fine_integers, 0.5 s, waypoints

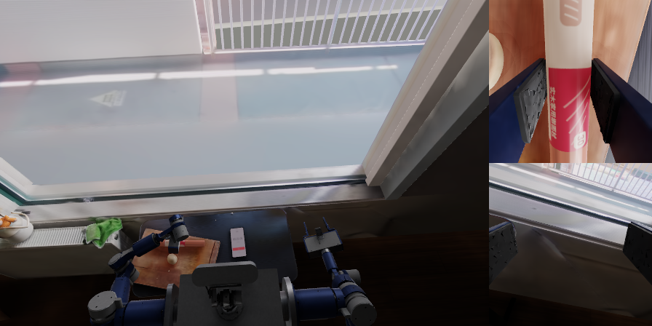R 384 -397 132, 92 0 -40, 11 -96 24, 86. L 359 287 52, 2 21 -98, 100 -7 0, 31. Camera -107 -48 1383, 57 -2 -82, -6 -100 -2
38379,-39706,13187,24932,3423,16283,8600,35898,28748,5194,-21879,-20370,-2333,3060

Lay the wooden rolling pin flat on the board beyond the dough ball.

38380,-39720,13187,24927,3425,16279,8600,36044,28919,4214,-21494,-20738,-2287,0
